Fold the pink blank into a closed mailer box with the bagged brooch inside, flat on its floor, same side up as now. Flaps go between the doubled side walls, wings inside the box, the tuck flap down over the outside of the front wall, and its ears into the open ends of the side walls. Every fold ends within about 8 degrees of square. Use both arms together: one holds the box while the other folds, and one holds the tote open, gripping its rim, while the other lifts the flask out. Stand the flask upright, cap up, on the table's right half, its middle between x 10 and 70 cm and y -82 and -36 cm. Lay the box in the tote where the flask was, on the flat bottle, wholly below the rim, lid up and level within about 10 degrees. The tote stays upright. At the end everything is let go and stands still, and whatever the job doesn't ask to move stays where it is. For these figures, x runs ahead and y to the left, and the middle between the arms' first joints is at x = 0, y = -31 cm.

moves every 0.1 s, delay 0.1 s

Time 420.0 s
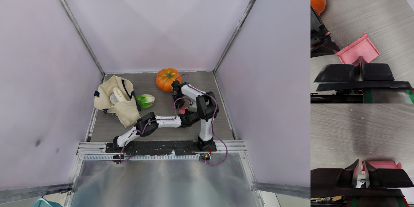C560 R541729370499600505598500518019 L562726355532553579593500462000

L500501497
L500501497
R500500500500500500493 L501501496
R500500500500500501493 L501501496
R500500500500500501495 L501502496
L501501497
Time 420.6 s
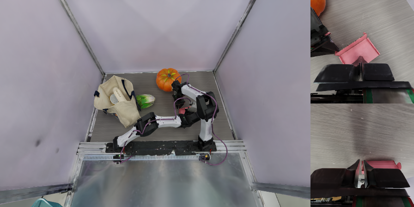C560 R541729370499600505598500518014 L562726355532553579593500462000

L500501497
L501501496
L501501496
L501501496
L500501497
L500501497
L501501496
L501501496
L501501496
L501501497
L501501496
L501501496
R500500499500499500495 L500501496
R500500499500499500495 L500501497
L500501497
L501501496
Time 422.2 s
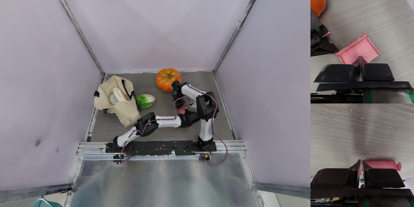C560 R541729370499600505598500518008 L562726355532553579593500462000

L501501496
L501501496
L501501497
L501501496
L501501496
L501501496
L500501497
L501501497
L501501497
L501501496
L501501496
L501501496
L501501496
L501501496
L501501497
L500501497
R500499500 L501501497
R499499500 L501501496
L501501496
R499499500 L501501496
R499499500 L501501496
R498499500 L500501497
R498499500 L501501497
L501501496
L501501497
L501501496
L501501496
L501501496
L501501496
L501501497
L501501497
L501501496
L501501496
L501501496
R498499500 L501501496
L500501497
L500501497
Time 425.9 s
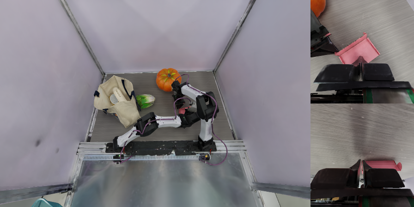C560 R541729369499600505598500518008 L562726355532553579593500462000

R499500501 L501501497
R499500501 L501501496
R498500501 L501501496
L501501496
L501501496
L500501497
L501501497
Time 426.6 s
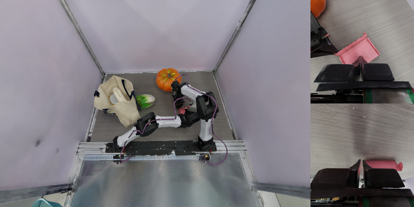C560 R541729369499600505598500518008 L562726355532553579593500462000

L501501496
L501501496
L501501497
L500501496
L501501497
L501501497
L501501496
L501501496
L501501496
L501501496
R500501501 L500501497
R499501503 L500501497
R499501505 L501501496
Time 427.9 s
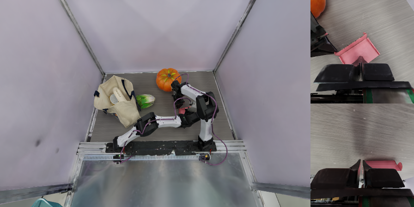C560 R540729370499600506598500518008 L562726355532553579593500462000

R499502505 L501501496
R500504504 L501501496
R501506502497500498500 L501501497
R503507500496500498506 L501501497
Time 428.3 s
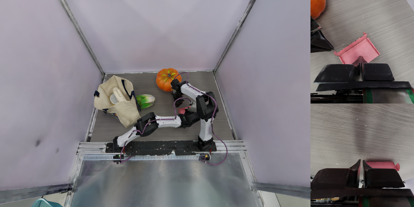C560 R539727373497600509598501518008 L562726355532553579593500462000

R505506498496500498506 L501501496
R506505496496500498514 L501501496
R507505496497500498510 L501501496
R507505496497500498507 L501501496
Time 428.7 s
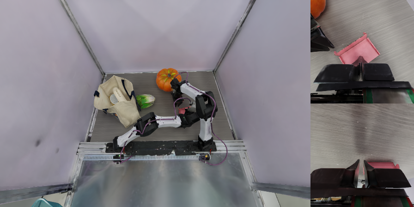C560 R539727373498600508598501518018 L562726355532553579593500462000

R506505497497500498500 L501501496
R506505497497500499500 L501501497
R506505497497500499500 L501501497
R506505497497500499500 L501501497
R505505496497500499500 L501501496
R504504497 L501501496
R503504498 L501501496
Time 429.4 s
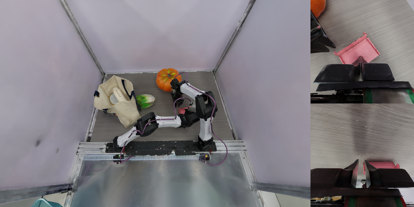C560 R539728373498600507598500518021 L562726355532553579593500462000

R503502499 L501501496
R502501500 L500501497
L500501497
L501501496
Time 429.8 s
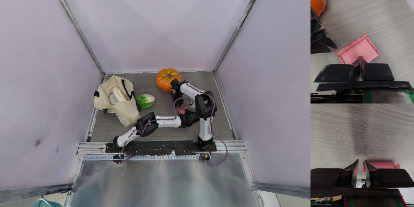C560 R540729373499600505598500518021 L562726355532553579593500462000

L501501496
L501501496
R503501496 L501501497
R505502493 L501501497
R505502492 L501501496
R507502492 L501501496
R507498494 L501501496
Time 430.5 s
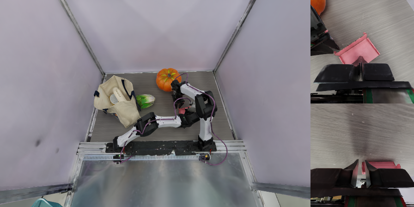C560 R541730371500600503598499518021 L562726355532553579593500462000

R506495497503500501500 L501501496
R505493500504500501500 L501501496
R503492503505500501500 L501501496
R503493502504500501500 L501501497
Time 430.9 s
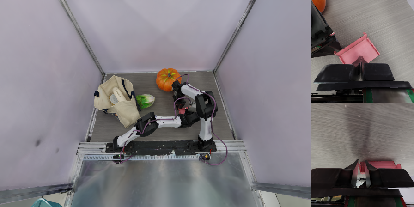C560 R543731369501600501598499518021 L562726355532553579593500462000

R504493501504500501500 L501501497
R504493501503500502500 L501501497
R503493501503500502500 L501501496
R501493501503500502500 L501501496
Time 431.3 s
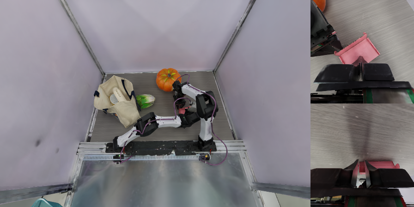C560 R544731370501600502598499518021 L562726355532553579593500462000

R500493500504500501500 L501501496
R499493500504499501500 L501501496
R499493500504500501500 L501501497
R499493501503500501500 L501501496
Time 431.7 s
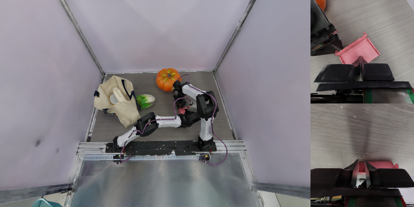C560 R545731370500600502598499518021 L562726355532553579593500462000

R499496501 L501501496
L501501496
R499502499 L501501497
R499502499 L501501497
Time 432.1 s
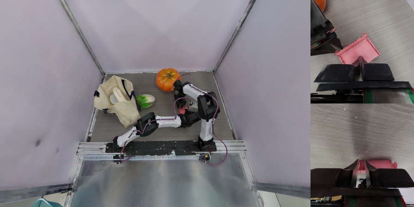C560 R544729370499600505598500518021 L562726355532553579593500462000

L501501496
L501501496
R497501499 L501501497
R493501498 L501501497
R491501498 L501501496
R489501497 L501501496
R489501498 L501501497
R490501499 L501501497
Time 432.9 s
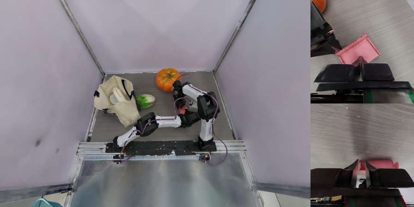C560 R543729369499600505598500518021 L562726355532553579593500462000

R492501499 L501501496
R493501500 L501501496
R492501500 L501501496
R493501500 L501501496
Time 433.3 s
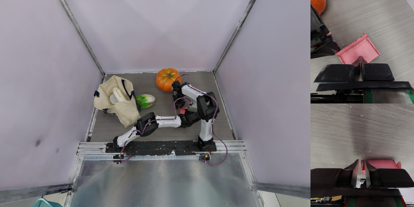C560 R542729369499600505598500518021 L562726355532553579593500462000

R493501501 L501501497
R494501501 L501501497
R494501501 L501501497
R494501501 L501501496
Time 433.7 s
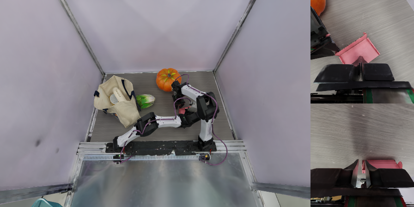C560 R541729368499600505598500518021 L562726355532553579593500462000

R494501501 L501501496
R494501501 L501501496
R494501502 L501501496
R495501502 L501501497
R496501503 L501501496
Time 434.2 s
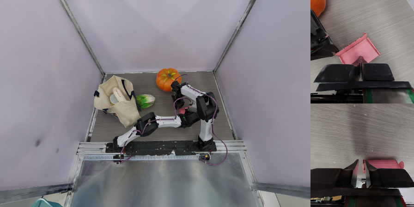C560 R540729368499600505598500518021 L562726355532553579593500462000

R498501502 L501501496
L501501497
L501501497
L501501496
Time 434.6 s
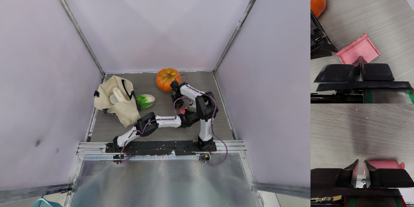C560 R539729369499600505599500517022 L562726355532553579593500462000

L501501496
L501501496
L501501497
L501501497
L501501496
L501501496
L501501496
L501501497
L501501497
L501501496
L501501496
L501501496
L501501497
L501501496
L501501496
L501501496
L501501497
R501500501500499500505 L501501497
L501501496
L501501496
L501501496
L501501497
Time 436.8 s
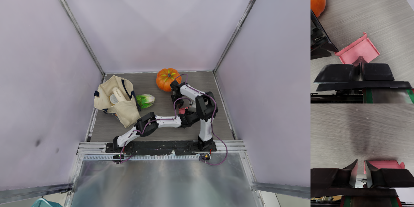C560 R539729369499600505599500517026 L562726355532553579593500462000

L501501497
L501501496
L501501496
L501501496
L501501497
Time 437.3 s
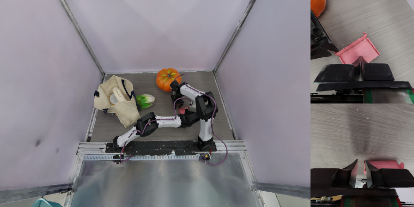C560 R539729369499600505598500518026 L562726355532553579593500462000

R500500502 L501501496
R499500504 L501501496
R499500506 L501501496
R499500506 L501501497
R499500506 L501501497
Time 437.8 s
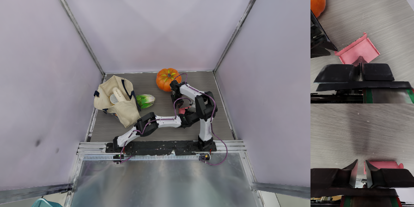C560 R538729371499600505598500518026 L562726355532553579593500462000

R499500505 L501501496
R500493504 L501501496
R501488502 L501501497
R511480501499499500493 L501501497
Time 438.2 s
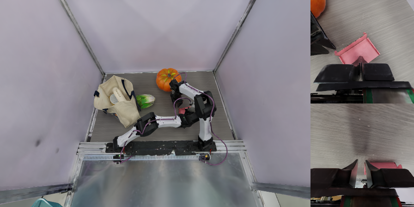C560 R538728372499600505598500519026 L562726355532553579593500462000

R520475499497498500493 L501501496
R534477496495498499486 L501501496
R543478493494499499490 L501501496
R547481489493499499488 L501501497
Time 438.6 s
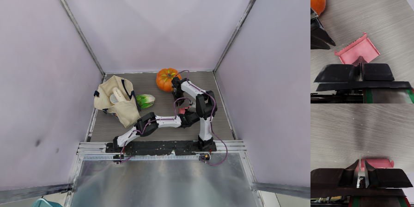C560 R543724373501600502598499520014 L562726355532553579593500462000

R544482487493499500494 L501501497
R531483488495498501500 L501501497
R523485483497498502496 L501501496
R516488479499498502500 L501501496
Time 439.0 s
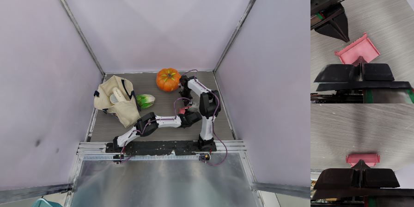C560 R557722372503600495598498519001 L562726355532553579593500462000

R512489480 L501501496
R510493479 L501501497
R509497482 L501501496
R507500483 L501501496
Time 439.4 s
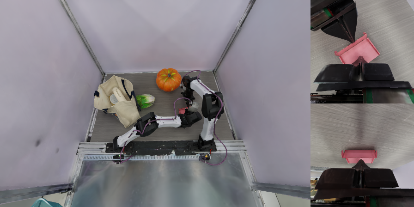C560 R560720368503600494598498521000 L562726355532553579593500462000

R504502489 L501501496
R501504495502501503500 L501501497
R500503496502501503500 L501501497
R500505496502501503500 L501501496
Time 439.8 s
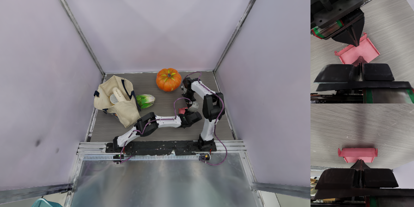C560 R561721365503600493598498522000 L562726355532553579593500462000

R500506496502501503500 L501501496
R500508496502501503500 L501501497
R500507496502501503500 L501501497
R500505497502501503500 L501501496
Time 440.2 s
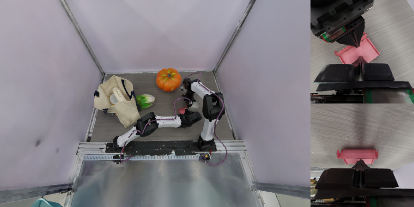C560 R561724365503600493598498522000 L562726355532553579593500462000

R500502497501501502500 L501501496
R500501496 L501501496
R500500495 L501501497
R500500495 L501501497
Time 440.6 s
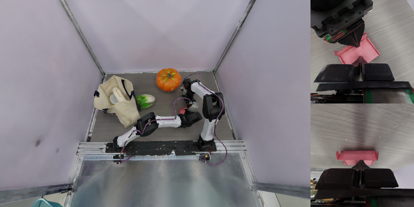C560 R561724365503600494598498522000 L562726355532553579593500462000

R500500495 L501501497
R500500496 L501501496
R500498498 L501501496
R499497500 L501501496
R498498500 L501501497
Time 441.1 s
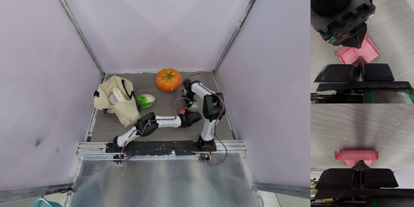C560 R562725364503600493598499521000 L562726355532553579593500462000

L501501497
L501501496
L501501496
L501501496
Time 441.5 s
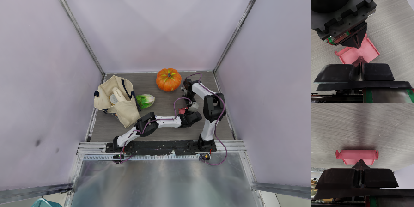C560 R562724364502600495598499521000 L562726355532553579593500462000

R499501504 L501501497
R498501508 L501501497
R497502513 L501501496
R496503517 L501501496
R496504519 L501501496
R496506516 L501501496
R497506514 L501501497
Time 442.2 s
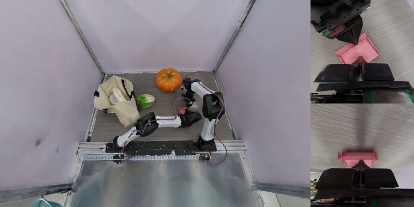C560 R561725368501600496598499521000 L562726355532553579593500462000

R497506512 L501501497
R497507511 L501501496
R498508510 L501501496
R498509509 L501501496
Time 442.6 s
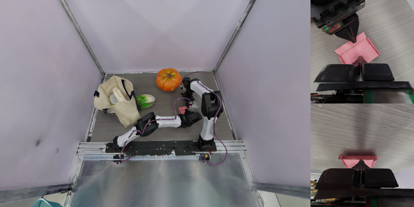C560 R560726371501600496598500521000 L562726355532553579593500462000

R498510508 L501501496
R498510508 L501501497
R498511509 L501501497
R498509508 L501501497
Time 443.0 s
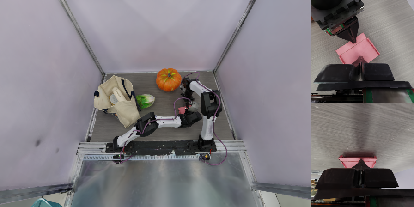C560 R560728371502600494598500521000 L562726355532553579593500462000

R498508507 L501501496
R498506506 L501501496
R499506505 L501501497
R499506505 L501501496
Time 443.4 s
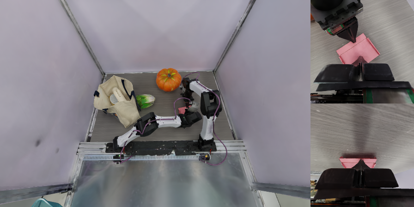C560 R560729372502600495598500521000 L562726355532553579593500462000

R499505505 L501501496
R499502505 L501501496
R499499504 L501501497
R499498502 L501501497
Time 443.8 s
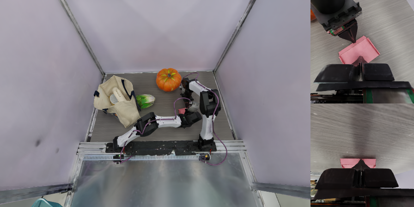C560 R560730373502600493598500521000 L562726355532553579593500462000

L501501496
L501501497
L501501496
R500502499 L501501496
R501504499 L501501496
R501506498 L501501496
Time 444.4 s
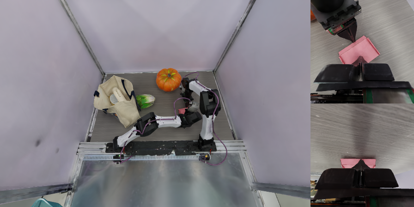C560 R560730373502600494598500521000 L562726355532553579593500462000

R501508497 L501501496
R501509494 L501501497
R502510491 L501501497
R503509488 L501501496
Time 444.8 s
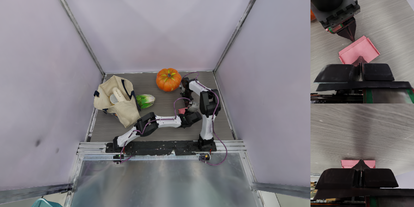C560 R559731375501600497598500521000 L562726355532553579593500462000

R503508487 L501501496
R503505487 L501501496
R503504487 L501501496
R503503487 L501502496
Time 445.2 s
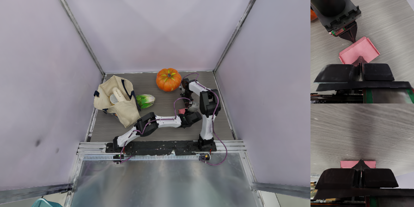C560 R560732373501600496598500521000 L562726355532553579593500462000

R502501489 L501501496
R502500491 L501501497
R502499492 L501501497
R502499492 L501501496
